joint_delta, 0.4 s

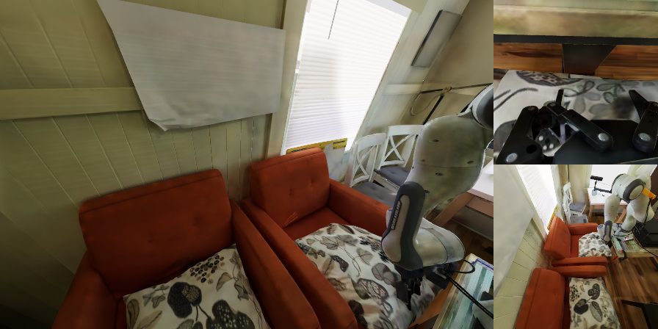R joints 9 39 1 -161 38 169 -28, 138 12 -147, -50 6 -86, 2 100 5, 87. Camera 256 663 548, 73 -45 -52, -50 -86 3

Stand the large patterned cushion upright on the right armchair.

R513476492510502502512501
